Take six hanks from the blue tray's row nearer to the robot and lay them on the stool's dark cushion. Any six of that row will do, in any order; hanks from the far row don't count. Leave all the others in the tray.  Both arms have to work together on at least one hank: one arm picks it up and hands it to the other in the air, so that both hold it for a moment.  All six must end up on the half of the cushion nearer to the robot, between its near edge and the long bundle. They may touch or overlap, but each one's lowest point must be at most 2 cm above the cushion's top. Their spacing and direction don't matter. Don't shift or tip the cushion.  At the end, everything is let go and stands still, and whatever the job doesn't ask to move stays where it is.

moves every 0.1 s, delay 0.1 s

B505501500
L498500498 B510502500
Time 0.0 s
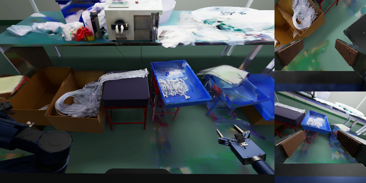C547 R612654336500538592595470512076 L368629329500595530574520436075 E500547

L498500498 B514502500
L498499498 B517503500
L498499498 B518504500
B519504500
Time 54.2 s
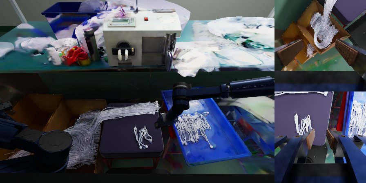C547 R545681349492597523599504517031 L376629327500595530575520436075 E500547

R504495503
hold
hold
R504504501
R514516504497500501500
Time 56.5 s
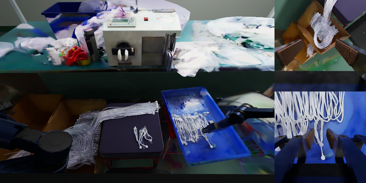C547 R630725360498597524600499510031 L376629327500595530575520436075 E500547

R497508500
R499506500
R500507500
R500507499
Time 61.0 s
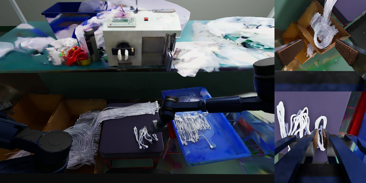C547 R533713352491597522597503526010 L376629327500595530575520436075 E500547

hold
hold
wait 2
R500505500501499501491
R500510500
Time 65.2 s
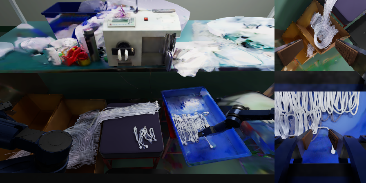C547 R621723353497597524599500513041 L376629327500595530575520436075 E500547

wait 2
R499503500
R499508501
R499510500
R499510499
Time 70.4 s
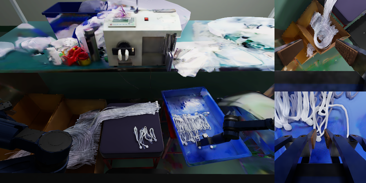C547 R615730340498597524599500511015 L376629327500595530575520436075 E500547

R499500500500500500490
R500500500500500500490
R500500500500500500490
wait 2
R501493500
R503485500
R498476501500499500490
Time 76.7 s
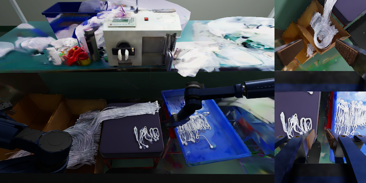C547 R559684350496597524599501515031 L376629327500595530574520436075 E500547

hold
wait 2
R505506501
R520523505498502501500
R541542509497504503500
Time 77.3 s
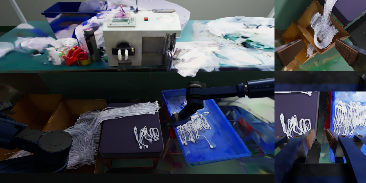C547 R561686350495597524599501515031 L376629327500595530575520436075 E500547

R564556510498505502500
R586563507499506500500
R596560501500505499500
R600551495501504497500
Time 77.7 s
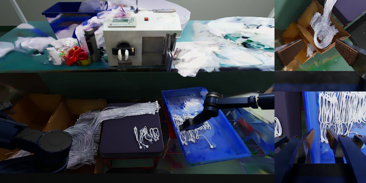C547 R589709355494597523599504509031 L376629327500595530575520436075 E500547

R585537491501502496500
R555521492501502497500
R521508495
R505502498
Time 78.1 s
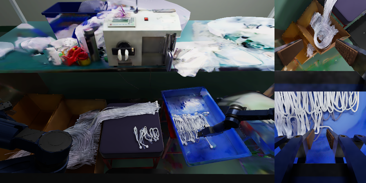C547 R620723352499597524600500505031 L376629327500595530574520436075 E500547

hold
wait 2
R499506500499499500500
R499512501499498500500
R499513501
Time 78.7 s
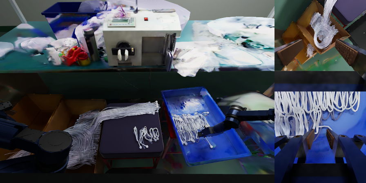C547 R620725353498597524600500507031 L376629327500595530575520436075 E500547

R499511499
R499509499
R500507500
R500505500
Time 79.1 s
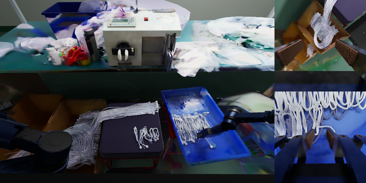C547 R619729353498597524600500507031 L376629327500595530575520436075 E500547

R500502500500500499469
R499500500500499500469
R499500500500499500482
R501500500500501500490
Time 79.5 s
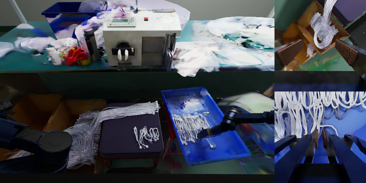C547 R619730353498597524600500508010 L376629327500595530575520436075 E500547

R500500500500500500490
R501500500500500500490
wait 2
R501493500
R503485500
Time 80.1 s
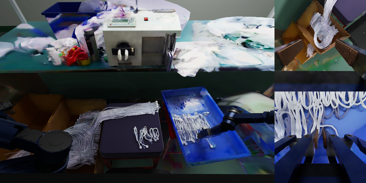C547 R619730352498597524600500507010 L376629327500595530575520436075 E500547

R497476500501492500490
R490469500501485501490
R486466500501484501490
R484466500501485501490
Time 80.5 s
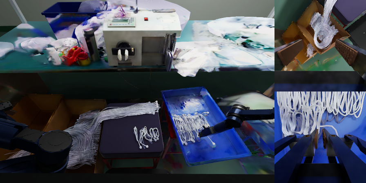C547 R616719351494597524597500523010 L376629327500595530575520436075 E500547

R480467500501484501490
R479467500502484501490
R476466499502484502490
R475466499501484501490
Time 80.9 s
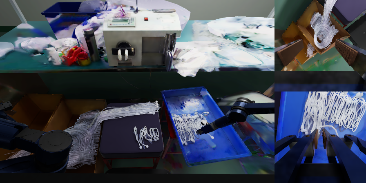C547 R605703351485596523587501550010 L376629327500595530575520436075 E500547

R486481500501492501490
R497495502
hold
hold
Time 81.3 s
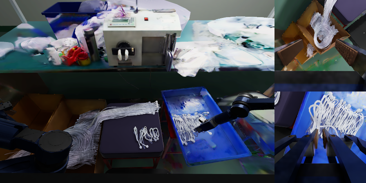C547 R601698351483596523583501556010 L376629327500595530575520436075 E500547

hold
R496501501500499500490
R483504504500496500490
R466508507500493501490
R450510507500489501490
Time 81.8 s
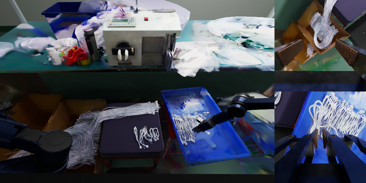C547 R597699352482596522580502560010 L376629327500595530575520436075 E500547

R436510507500486501490
R423509505500484502490
R413508500501483503490
R409506495501482503490
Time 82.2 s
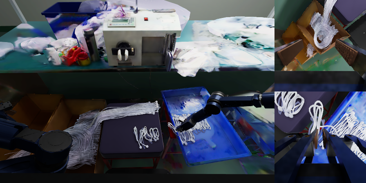C547 R569704355476595518566502575010 L376629327500595530575520436075 E500547

R406502487501481502490
R410498485502482501490
R415496480502483501490
R424495477501484502490
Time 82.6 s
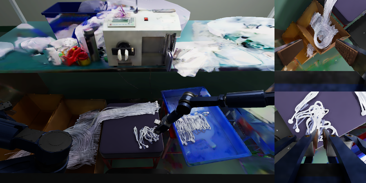C547 R532704350470595512543502590010 L376629327500595530575520436075 E500547

R439494479501487501490
R456495482501491501491
R474496489501494501490
R490498495
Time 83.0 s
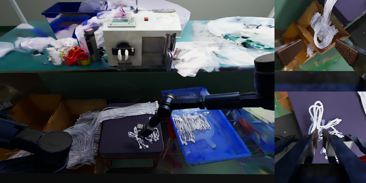C547 R508702342467594509526500597010 L376629327500595530575520436075 E500547

R497500499
hold
hold
hold
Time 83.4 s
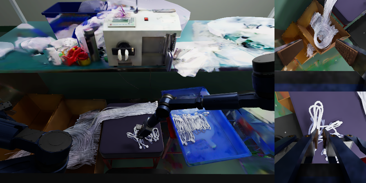C547 R508702342467594509525500597010 L376629327500595530575520436075 E500547

hold
L502502503
L505507509499504500500
L510513516498508499500
L515520524498510498500
L521526529498513498500
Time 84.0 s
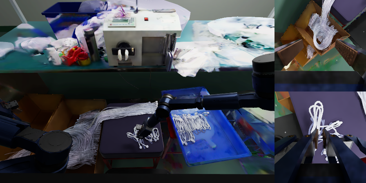C547 R508702342467594509525500597010 L379633332503596528570518431075 E500547

L529532533497516497500
L538537535497518496500
L546541535497519495500
L555545532497520494500
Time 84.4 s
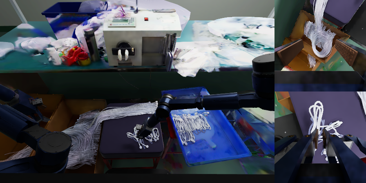C547 R508702342467594509525500597010 L393648347514596522551512415075 E500547

L564547528498521493500
L571547522498521492500
L577547515497520491500
L581544508497520490500
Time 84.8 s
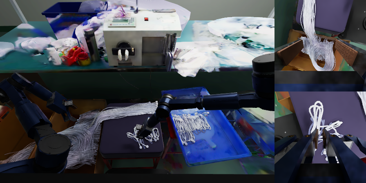C547 R508702342467594509525500597010 L426671359532594510519504402075 E500547

L584540500498519489500
L582535492498517489500
L580530486497516489500
L575525482498514489500
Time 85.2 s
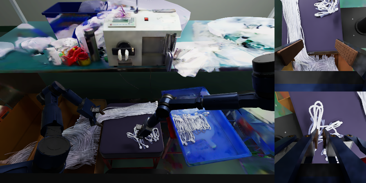C547 R508702342467594509525500597010 L458685357547588498495501400075 E500547

L567519480498512490500
L558514479498510492500
L546509481499508493500
L534506485499506495500
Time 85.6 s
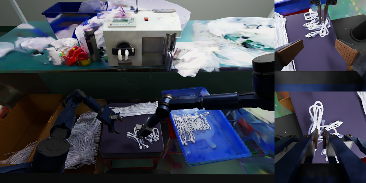C547 R507702342467594509525500597010 L487693348558580486477500403075 E500547

L519503491499503497500
L507501496
hold
hold
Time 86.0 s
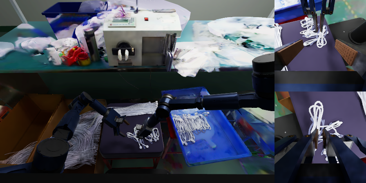C547 R507702342467594509525500597010 L492693346560578484474500403075 E500547

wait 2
L507509500
L520527498
L522528496
L510513496
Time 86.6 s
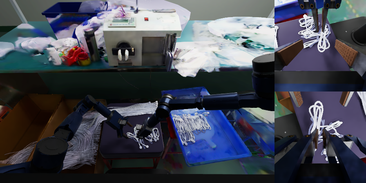C547 R507702342467594509525500597010 L498700345560578484474500403075 E500547

L501502499
hold
hold
hold
L500500500500500500460
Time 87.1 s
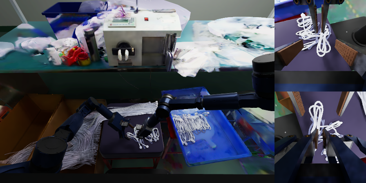C547 R507702342467594509525500597010 L499702345560578484474500403075 E500547

L500500500500500500460
L500500500500500500460
L500500500500500500460
L500500500500500500473
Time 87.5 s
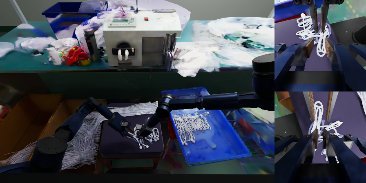C547 R508702342467594509525500597010 L499702345560578484474500403016 E500547

L500500500500500500486
L500500500500500500486
L501500500500500500486
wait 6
R500500500500500500526
R500500500500500500526
R501500500500501500522
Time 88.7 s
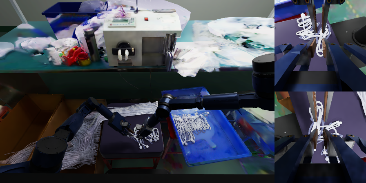C547 R508702342467594509525500597030 L499702345560578484474500403016 E500547

R500500499500500500505
hold
hold
hold
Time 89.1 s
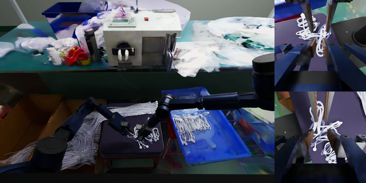C547 R507702342467594509525500597035 L499702345560578484474500403016 E500547

R506493500
R511487499
R519476499
R526468499
R529465500
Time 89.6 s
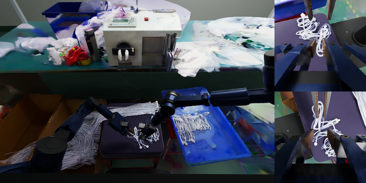C547 R515693341467594508525501597035 L499702345560578484474500403016 E500547

R530465500
R530465500
R529465500
R528466500
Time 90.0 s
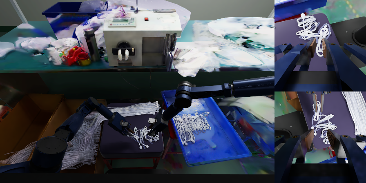C547 R526679340467594509525500597035 L499702345560578484474500403016 E500547

R527468500
R515482501
R504495502
hold
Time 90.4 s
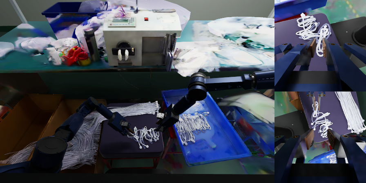C547 R534669340467594509526499597035 L499702345560578484474500403016 E500547

hold
L488507500499500498490
L461521501498500494490
L438530500498500492490
L446524498498499494490
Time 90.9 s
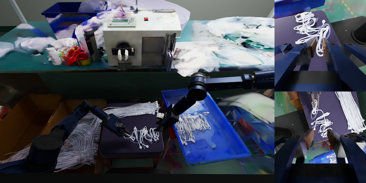C547 R534669340467594509526499597035 L489708345565574482473500404016 E500547

L474511499
L494503500
hold
hold
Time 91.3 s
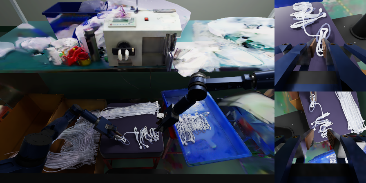C547 R534669340467594509526499597035 L478712344568571482475500403016 E500547

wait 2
L500504499
L500509499
L499508500
L499505500
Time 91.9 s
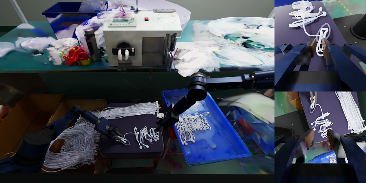C547 R534669340467594509526499597035 L479714344568571482474500403016 E500547

L499503500500500501521
L500501500500500501521
L501500500500500500518
L500500500500500500505
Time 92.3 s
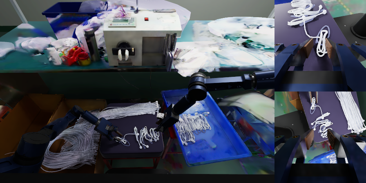C547 R534669340467594509526499597035 L478716344567572482474500403033 E500547

hold
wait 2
L498494501
L496488501
L492475502
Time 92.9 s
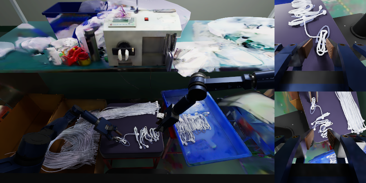C547 R534669340467594509526499597035 L477714345567572482475499403035 E500547

L487462504
L486458505
L486457504
L487462506
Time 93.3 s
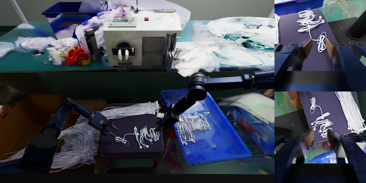C547 R534669340467594509526499597035 L472698346567572482475499403035 E500547

L490466505
L494482502
L498496501
hold
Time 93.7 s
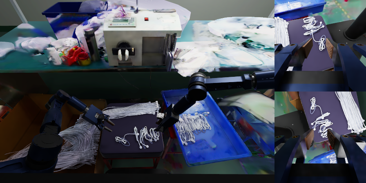C547 R534669340467594509526499597035 L468687348567572482475500403035 E500547

hold
hold
hold
hold
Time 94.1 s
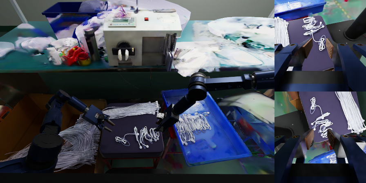C547 R534669340467594509526499597035 L468687348567572482475500403035 E500547

hold
hold
hold
hold
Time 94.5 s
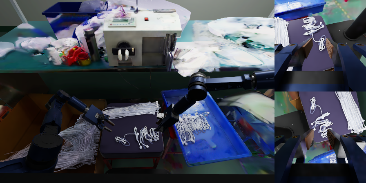C547 R534669340467594509526499597035 L468687348567572482475500403035 E500547

hold
hold
hold
hold
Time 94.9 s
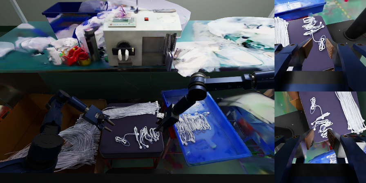C547 R534669340467594509526499597035 L468687348567572482475500403035 E500547

done
